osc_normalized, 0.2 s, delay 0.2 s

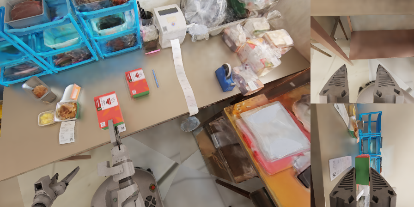R 569 -189 114, 99 4 -13, 13 0 99, 54. L 454 213 -175, 52 -2 -85, -2 -100 2, 119. Base. Camera 384 -345 725, 35 -11 -93, -31 -95 0

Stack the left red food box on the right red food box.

[0.183, -0.244, -0.013, 0.003, 0.002, -0.003, 0.19, 0.000, 0.000, 0.000, 0.000, 0.000, 0.000, -0.98, 0.000, 0.000, 0.000]
